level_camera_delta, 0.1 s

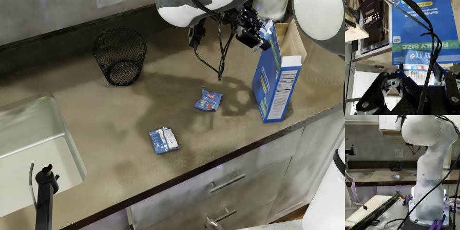R 235 558 769, 78 62 -5, 9 -4 99, 59. Camera 824, 0 74 67, 100 0 0

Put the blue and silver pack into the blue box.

R541448505497496481460
